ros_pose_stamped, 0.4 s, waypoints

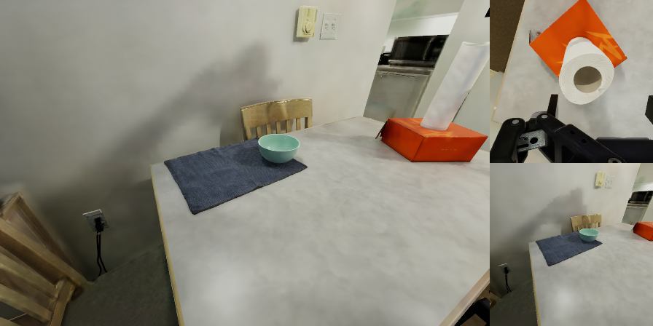R 541 -355 440, 1 -1 -100, -36 93 -1, 88. Camera 257 599 373, 77 -39 -51, -47 -88 -2
pose: {position: {x: 0.5410, y: -0.3549, z: 0.4396}, orientation: {x: -0.182, y: 0.983, z: -0.007, w: 0.002}}
gripper: {position: 0.0877}

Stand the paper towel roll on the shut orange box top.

pose: {position: {x: 0.5271, y: -0.3427, z: 0.4564}, orientation: {x: -0.191, y: 0.982, z: 0.001, w: 0.002}}
gripper: {position: 0.0878}
